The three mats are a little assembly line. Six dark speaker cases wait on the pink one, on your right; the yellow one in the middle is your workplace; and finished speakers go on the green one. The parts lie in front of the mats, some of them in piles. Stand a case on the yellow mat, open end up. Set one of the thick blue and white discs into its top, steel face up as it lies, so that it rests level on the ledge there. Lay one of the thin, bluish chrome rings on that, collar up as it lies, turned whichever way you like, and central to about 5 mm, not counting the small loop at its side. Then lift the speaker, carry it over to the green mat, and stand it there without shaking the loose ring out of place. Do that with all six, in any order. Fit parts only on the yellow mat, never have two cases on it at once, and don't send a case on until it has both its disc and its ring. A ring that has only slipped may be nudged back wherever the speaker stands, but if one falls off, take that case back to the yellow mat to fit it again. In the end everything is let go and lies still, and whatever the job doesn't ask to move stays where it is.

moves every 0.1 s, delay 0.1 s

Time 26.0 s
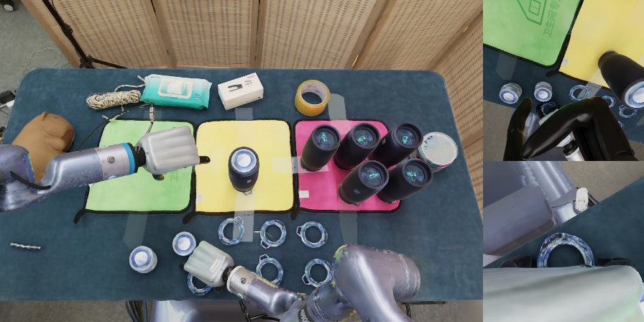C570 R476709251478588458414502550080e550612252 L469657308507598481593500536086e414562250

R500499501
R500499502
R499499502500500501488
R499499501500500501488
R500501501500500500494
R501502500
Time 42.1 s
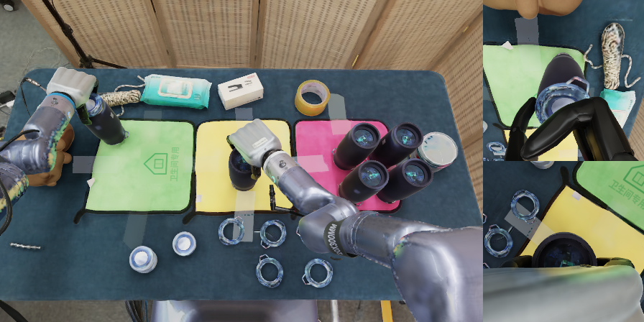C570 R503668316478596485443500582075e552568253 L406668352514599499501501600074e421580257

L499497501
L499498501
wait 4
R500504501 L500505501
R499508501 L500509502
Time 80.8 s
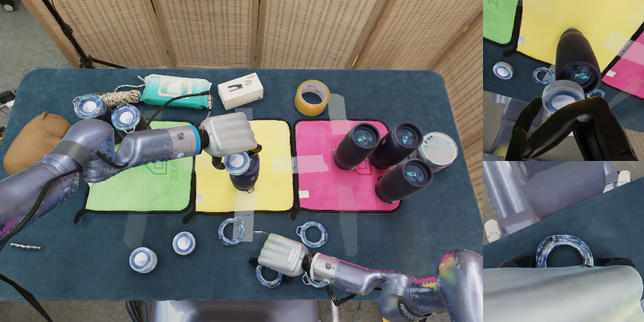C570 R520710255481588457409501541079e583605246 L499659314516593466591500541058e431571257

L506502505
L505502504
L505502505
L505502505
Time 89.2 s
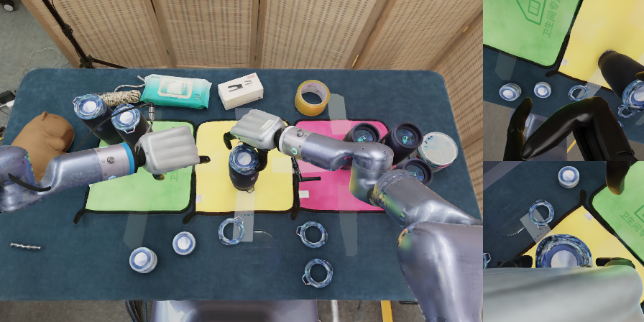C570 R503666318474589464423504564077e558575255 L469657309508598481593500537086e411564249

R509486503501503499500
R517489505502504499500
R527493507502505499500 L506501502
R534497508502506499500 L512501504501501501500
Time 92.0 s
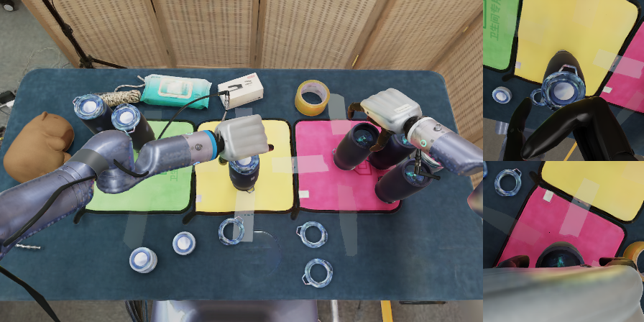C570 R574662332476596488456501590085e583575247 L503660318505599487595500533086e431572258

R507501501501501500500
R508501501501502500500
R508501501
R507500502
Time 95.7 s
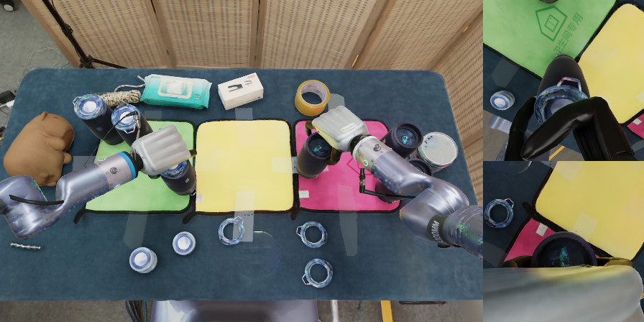C570 R547669325479597487450501587075e578571248 L459666314507599488582501557074e400574245

R463496495500499502490 L465497506501494499490
R465497495501498501490 L466497507501494500490
R465497496 L465497509501494500490
R464496496501498502490 L465497510501494499490
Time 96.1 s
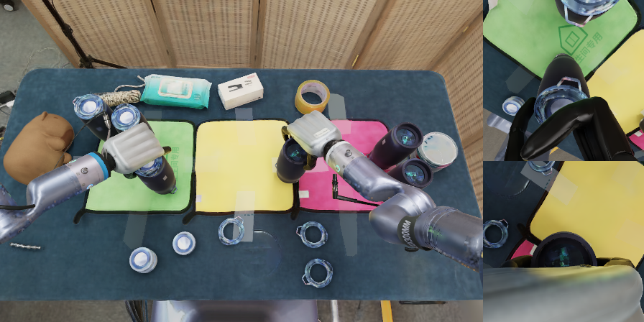C570 R532669321480597486448502585075e570569251 L444667315509599488576501565074e396572242

R464496496 L466497511502494500490
R466497496501498501490 L466497511502494500490
R465497495 L466497512501494500490
R466497496501498501490 L466497513501495500490
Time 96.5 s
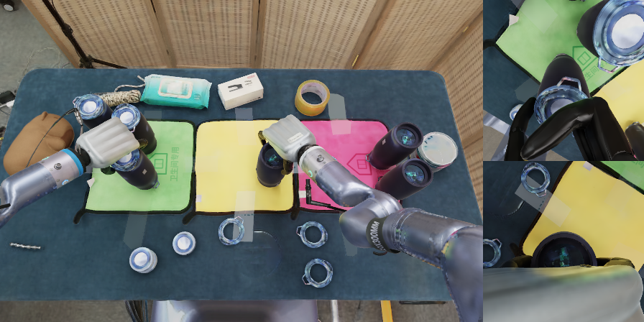C570 R518669318479597485446501584075e561568253 L429667319510599489569501572074e395572240

R470497497 L467498513501495500490
R476497498501499500490 L469498512501495500490
R479497499 L472499511501495500490
R486496500501499501490 L482498508501497500490
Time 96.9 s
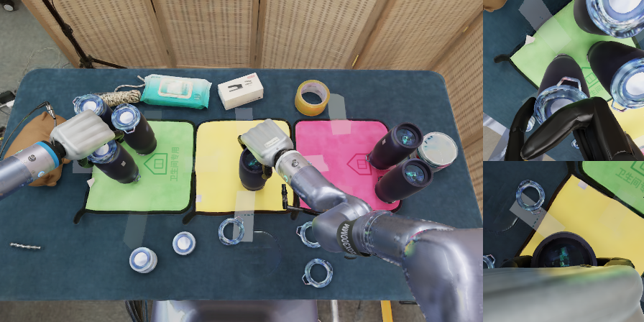C570 R509669316480597484444502583075e554568253 L418667323511599490564501577074e395574241

R491496501 L486498506501498500490
R493497502 L487498506501498500490
R492497502 L486498506
R494496502 L489498505501498500490
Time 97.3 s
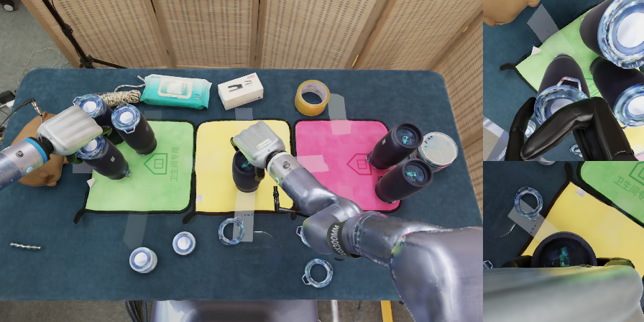C570 R505670315480597484443502582075e551568253 L410667326510599491561501579074e395575241

R495496503 L492498505
R496496503 L495498504
R498497503 L495498504501499499490
R499496504 L494498503
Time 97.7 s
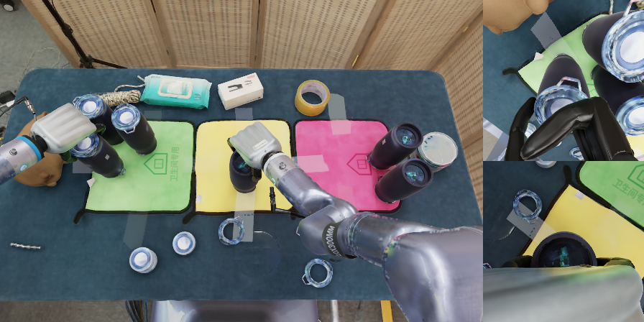C570 R504670315479597484443501582075e550568253 L408667327510599492560501580074e395577241

R499496504 L493498503500499500490
R499496503 L494498503500499500490
R499496503 L498497503
R499497503 L500497503
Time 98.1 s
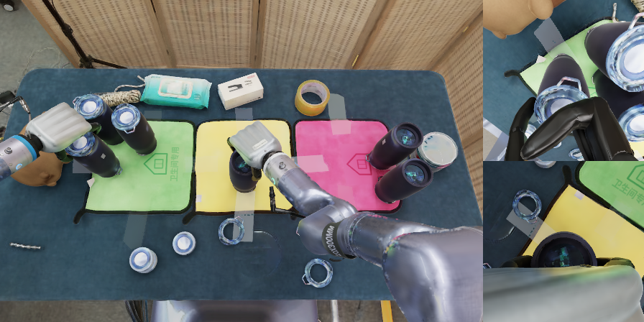C570 R504669315479597484443501582075e550568253 L405668327511599491558501581074e395577242

R500498502 L501497502
L501497502
L501497502
L501497502
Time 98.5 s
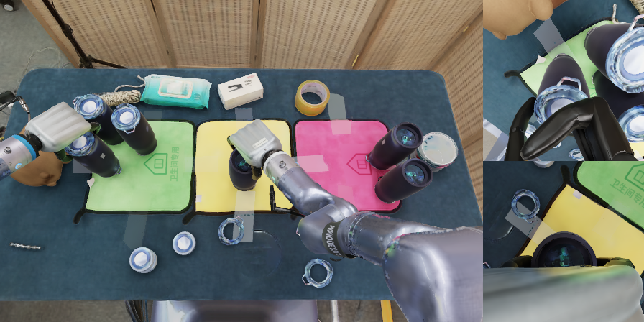C570 R504669316479597485443500582075e550568253 L405667327511599491559501581074e395578242

L501498501
hold
hold
L500498501
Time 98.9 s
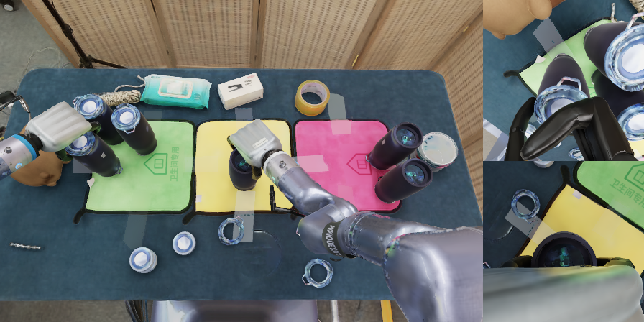C570 R504669316479597485443500582075e550568253 L405667328511599491559501581074e395578242

hold
hold
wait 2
R499504501 L500505500
R499508502 L499510500
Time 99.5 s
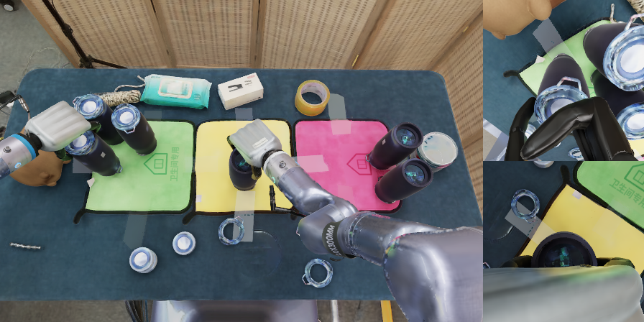C570 R504669316479597485443500582075e550568253 L405667328511599492559500581074e395578242

R499509501 L499511499
R500508500 L499509499
R500506500 L500505500
R501504500 L500504500
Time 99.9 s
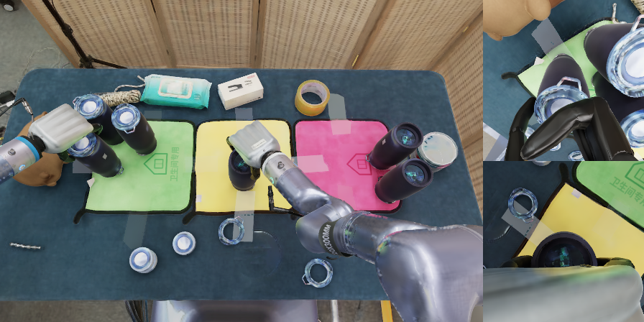C570 R503671317479597485443500582075e550570254 L405670328511599492559500581074e395580242

R500503500500499500516 L499503499500500500518
R500501500500499500516 L499502499500499500518
R500501500500500500510 L500501500500499500509
R501503499 L499503498
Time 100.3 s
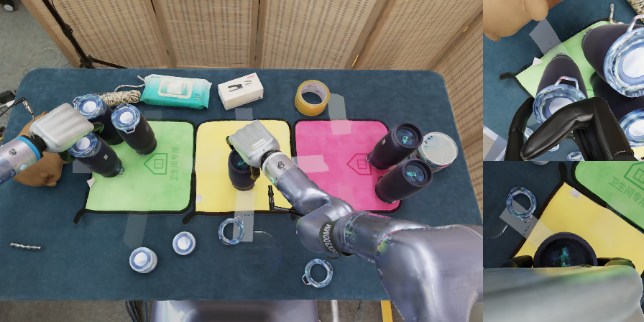C570 R503671317479597486443499582077e550571254 L406670329512599493558499581078e395580242

R501497498 L499497497
R501489498 L499489498
R502480499 L499479499499501500500
R503477499 L499474499
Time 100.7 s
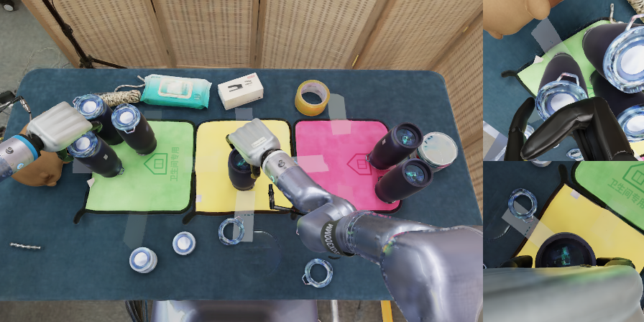C570 R503668317479597486443500582077e551568253 L406667328512599492558500581078e395578242

R514483496499501501500 L504480489499504500500
R524491492498502502500 L509489479499506499500
R533498489498502502500 L513500470498506499500
R535499489498502502500 L513505467497505499500
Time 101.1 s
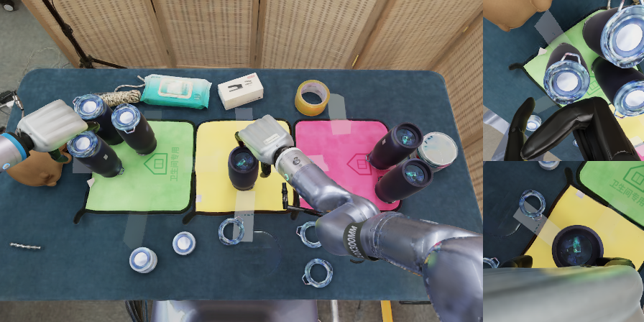C570 R511662314476596484444500583077e559562250 L409660321512599490564500577078e394570239

R532500490498502502500 L514505470497505498500
R531504489 L513509472498505498500
R530508486499501502500 L513515471498506498500
R532510485498502503500 L514518469497506497500
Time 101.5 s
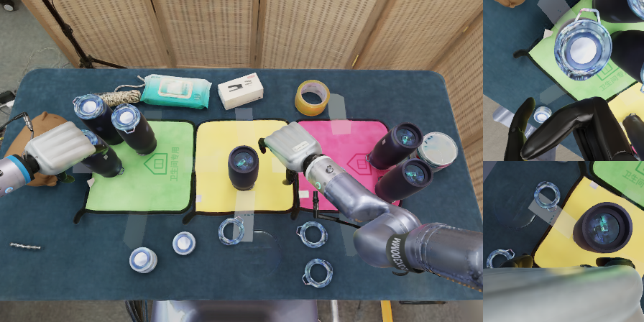C570 R524663309473595483446500584077e570562248 L414664309513598486570501571078e392568235

R529515483498502502500 L514519470497506498500
R525519482498502502500 L515521470496506498500
R523522480498502502500 L515521471496506497500
R521525480498502502505 L514522471497506498496
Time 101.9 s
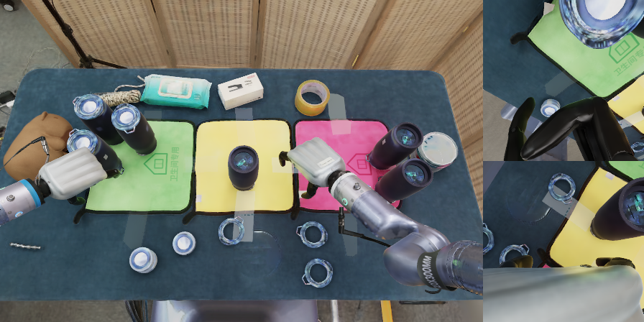C570 R533668304469594482448499586077e579566246 L419670299514597481576501565079e390571234

R518528479498501502505 L513523470497506498500
R516529479498501502500 L514523469496506497500
R515529480498502502500 L514523470497506498500
R513529480498502502500 L514523471497506498500
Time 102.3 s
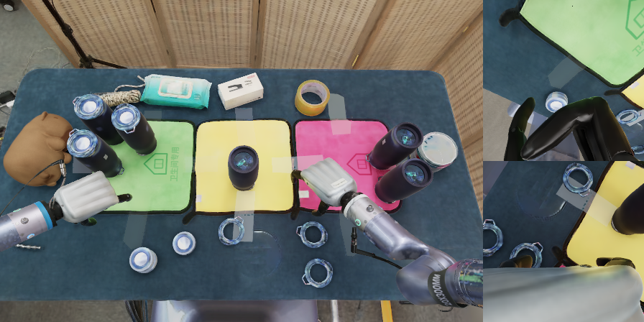C570 R541679296466592481450500587079e585575245 L424679288515596477581501558079e388576234

R513529480497502502500 L514523470496506498500
R513529479497502502500 L513523471497506498500
R512529480498501502500 L513522472497506498500
R510527481498501502500 L512521474497505498500
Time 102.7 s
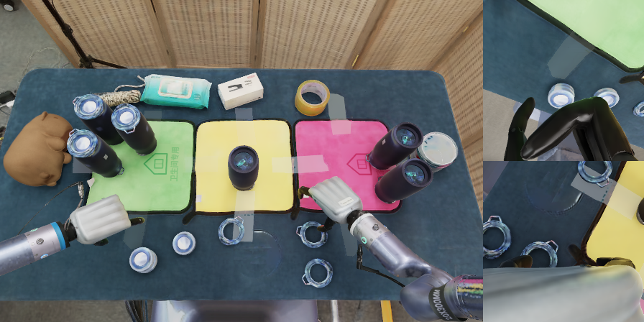C570 R546690289463591480452500588079e590585244 L430687277515595472586501550079e387582233

R506518487 L508514483498503499500
R504514489499501501500 L506512485498503499500
R505513491 L506511486499503499500
R505513490499501501500 L506511486499503499500
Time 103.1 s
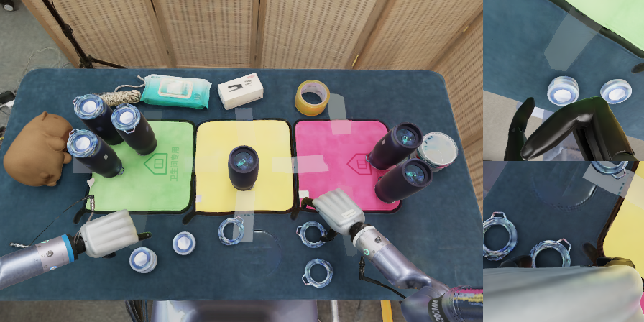C570 R548697284461590479454501589079e592593242 L433693270516594469589500546079e387587233

R504511492 L505509489
R503509493 L504507491499502500500
R502507494499500501500 L503506492
R501506495 L502505493
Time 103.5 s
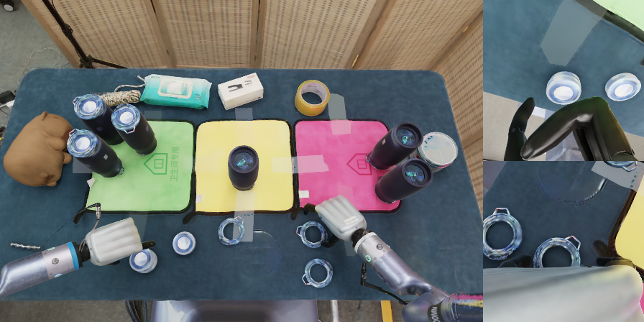C570 R550701281460589479454501589079e593597240 L435696266516593468590500543079e387590233

R502506495 L502505494499501500500
R502506494 L503506493
R502507495499501501500 L503506493499502500500
R501505496 L502504495
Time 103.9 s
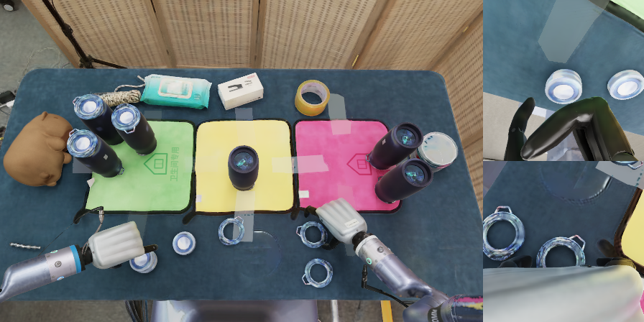C570 R551703280459589479455500589079e594599240 L436697265515593467591500542079e387591233

R501503497 L500502497
R500501498 L500501498
R500501498 L500501498
R500501498 L500501498
R500501498 L500501498
L500501499
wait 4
R499505499 L501506500
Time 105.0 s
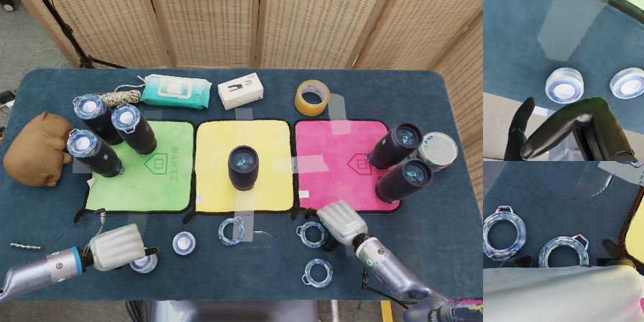C570 R551704279458588478455501589079e594600239 L436698264515593466591500541079e387592233

R498510498 L502512500
R499511499 L501513500
R500510500 L500512500
R500507501 L500508500500499499486
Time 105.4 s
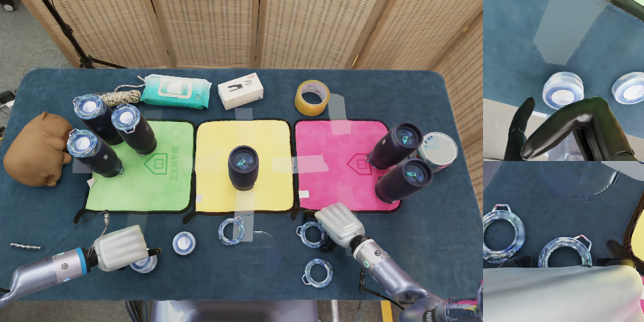C570 R551707279459588478455501589079e593603239 L437702264515593466591500541079e387596233

R500505500 L500505500500499499486
R500503501 L500502500500500500477
L500500500500500500483
R500501501 L499500501500500500488
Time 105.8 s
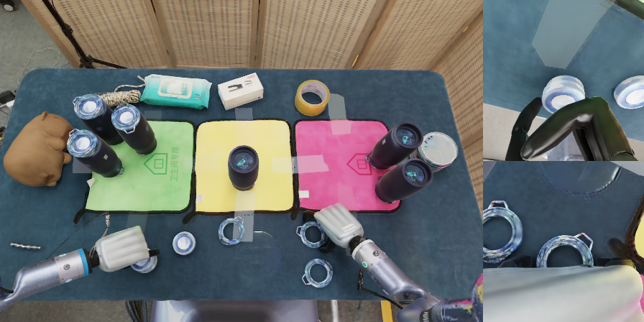C570 R551709279459588478455501589079e593605238 L437704263515593466591500541058e388598233

R500501501 L500500501500500500488
R500502501 L500492501500500500488
L500485501
L505478507
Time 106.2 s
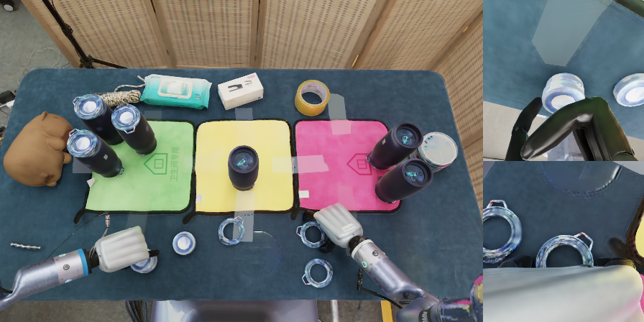C570 R551710279458588478455501589079e593606238 L437701263516593466591500541058e388595234

L512475513
L519474519
L522476521
L522477521
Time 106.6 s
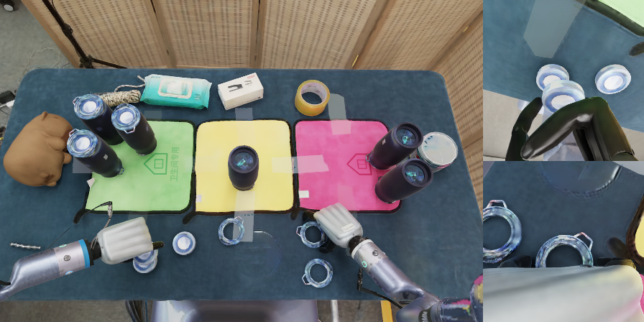C570 R551710279458588478455501589079e593606238 L442693268515593466591500541058e389588236

L523477520
L523478521
L524478521
L515485514
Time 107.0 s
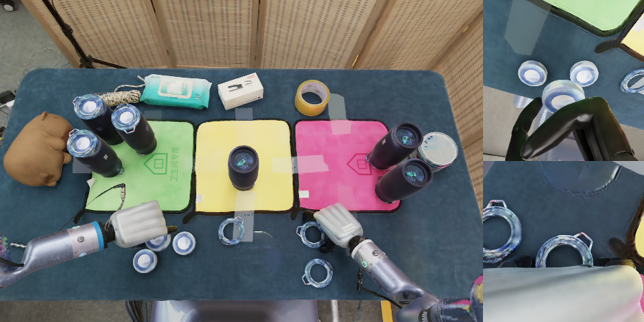C570 R551710279458588478455501589079e593606238 L452685275515593466591500541058e393581240

L515485514
L519483518
L525477522
L516485514
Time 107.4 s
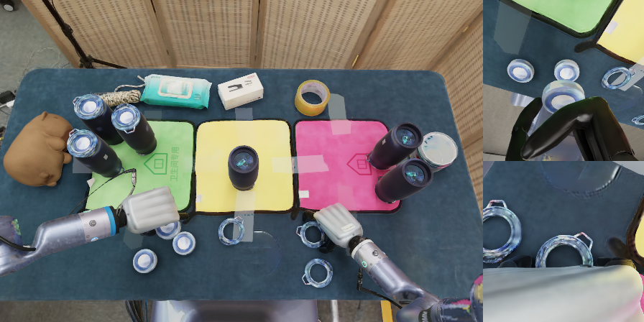C570 R551710279458588478455501589079e593606238 L459678282515593465591500541058e397576243

L515486514
L519483518
L525478523
L516485516
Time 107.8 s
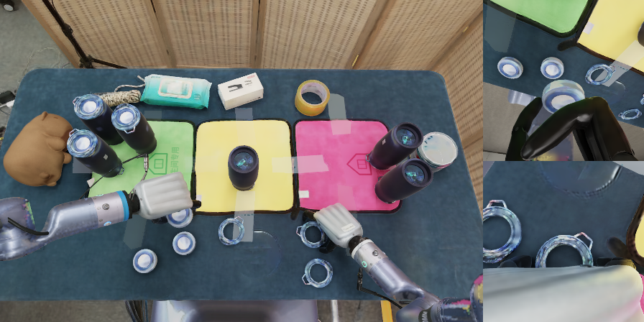C570 R551710279458588478455501589079e593606238 L467672288515592465591500541058e402572246

L516486515
L520484519
L526480523
L516487515
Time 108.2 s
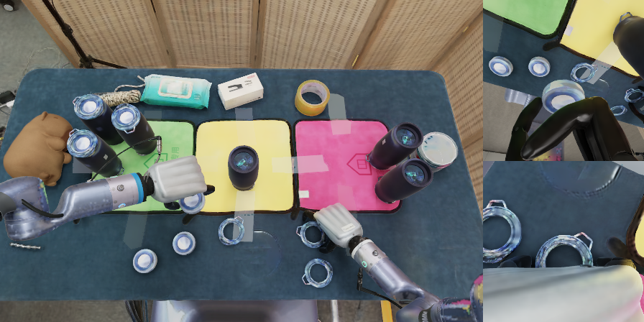C570 R551710279458588478455501589079e593606238 L474666294516592465591500542058e408568249

L516490514
L521489519
L528484523
L518490515
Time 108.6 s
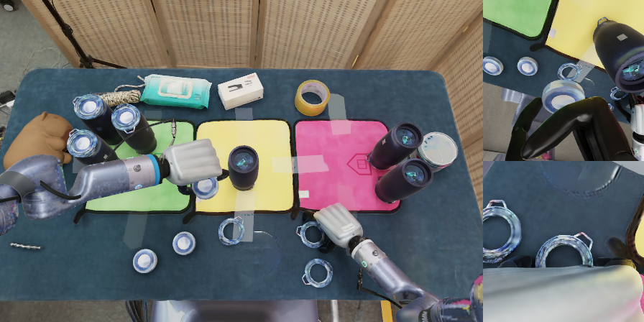C570 R551710279458588478455501589079e593606238 L482661301516592465591500542058e415566252

L518495515
L523498519
L527496522
L519498514
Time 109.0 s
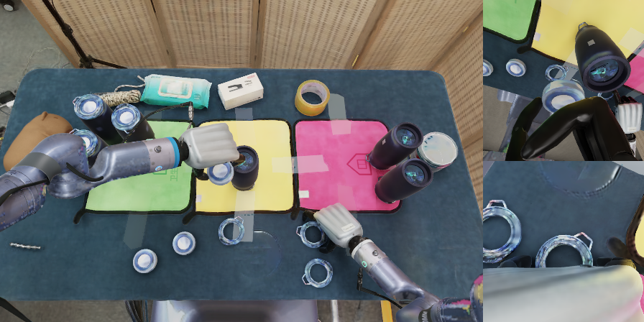C570 R551710279458588478455501589079e593606238 L491658308516593466591500542058e423567255

L515501511
L514504511
L514504511
L511503508
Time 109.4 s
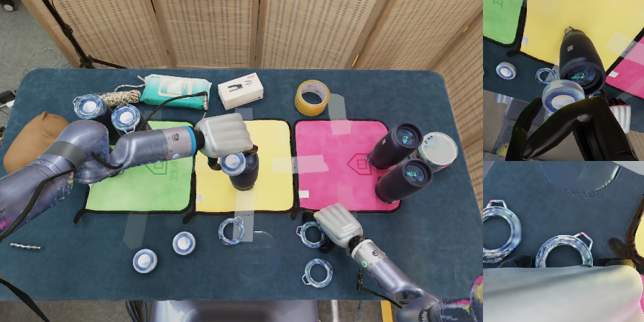C570 R551710279458588478455501589079e593606238 L497659314515593466591500542058e431571257

L509502506
L507501505
L506501504
L506501504
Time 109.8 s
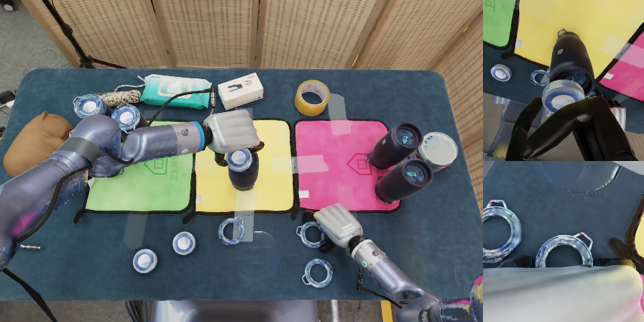C570 R551710279458588478455501589080e593606238 L500660316515593466591500541058e434573258

L506502504
L506502504
L505501503
L503500501
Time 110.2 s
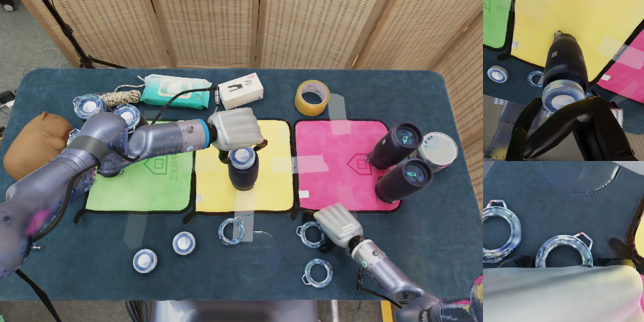C570 R551710279458588478455501589080e593606238 L502661318515593466591500541058e436575259

hold
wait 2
R500500500 L501504500
R500499499 L501508500
R500499500499499500489 L501509500
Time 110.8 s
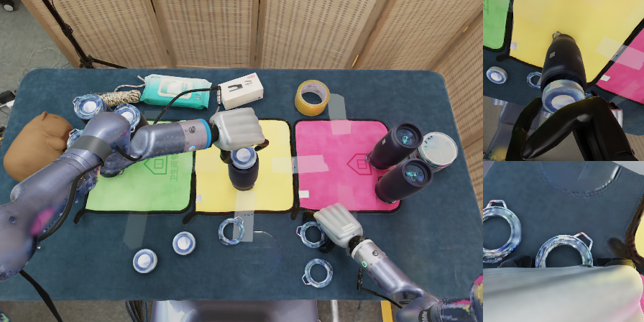C570 R550710279459588478455501589080e593606238 L502663318515593466591500541058e437576259

R500499500499500500489 L501506501
R501500500500500499494 L501504501
R501501500 L501503500
R500501500500500500494 L501503500
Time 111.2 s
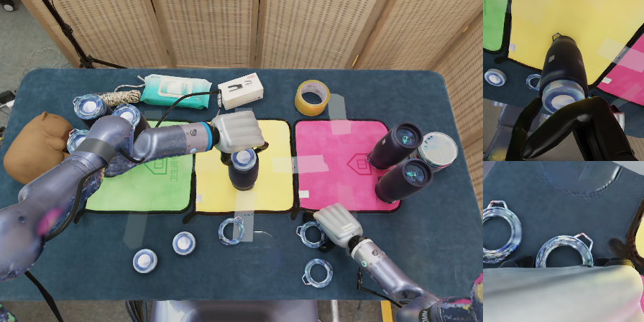C570 R550710279459588478455501589073e593605239 L503665318515593466591500541058e437578259

R500501500500500500495 L500502501
R501501500500500500493 L500501501500500500526
R501501500500500500493 L500500500500500500526
R500501500500500500494 L500500500500500500513
